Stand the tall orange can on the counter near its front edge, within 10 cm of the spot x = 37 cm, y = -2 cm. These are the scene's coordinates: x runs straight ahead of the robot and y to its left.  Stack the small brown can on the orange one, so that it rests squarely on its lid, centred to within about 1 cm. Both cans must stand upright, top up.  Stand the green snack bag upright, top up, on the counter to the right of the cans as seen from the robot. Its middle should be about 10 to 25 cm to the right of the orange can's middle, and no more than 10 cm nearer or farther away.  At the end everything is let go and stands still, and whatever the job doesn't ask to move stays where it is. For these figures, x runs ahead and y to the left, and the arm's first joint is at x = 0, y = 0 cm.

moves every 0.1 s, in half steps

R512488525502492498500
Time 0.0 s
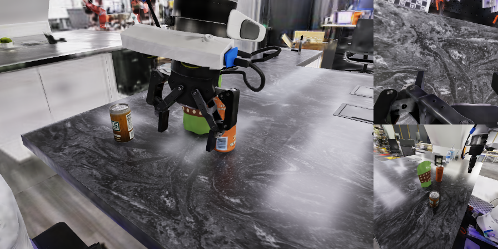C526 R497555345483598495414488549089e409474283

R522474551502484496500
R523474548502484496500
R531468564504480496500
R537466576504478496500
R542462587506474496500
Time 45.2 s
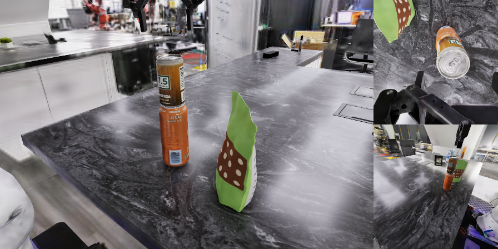C526 R490515385503600503402503519089e415470290

R498504506493498509500
R498502506493498509500
R498500506494498506500
R498498506
R498498504
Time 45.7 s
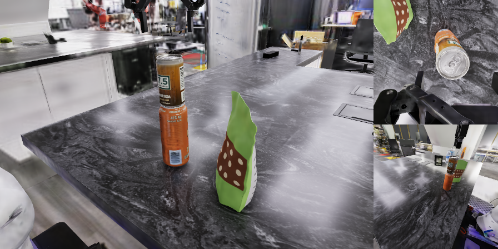C526 R490516385501600499402501519089e417469293

hold
hold
R498500496
R500500496
R500500496
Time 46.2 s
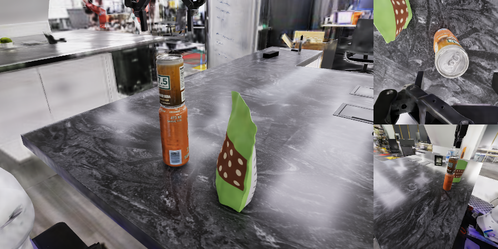C526 R490516386500600499402500519089e417469294

R498500496
R498500496
R498500496
R498502496
R498502498
R498504498
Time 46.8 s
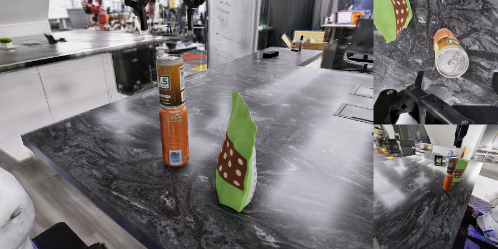C526 R490515386500600500402500518089e417469293

R498504498
R498504498
hold
hold
hold
hold
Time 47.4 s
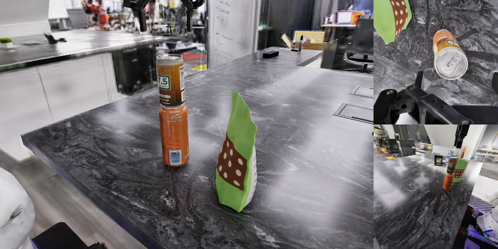C526 R489516385500600499402500518089e417469293

hold
hold
hold
hold
hold
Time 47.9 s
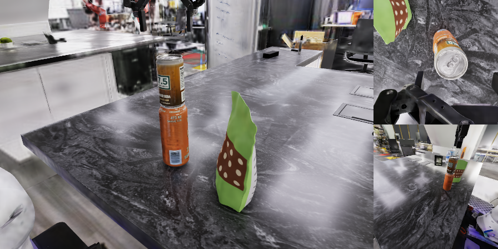C526 R489516385500600499402500518089e417469293

hold
hold
hold
hold
hold
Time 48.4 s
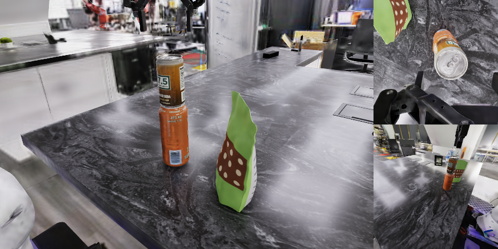C526 R489516385500600499402500518089e417469293

done
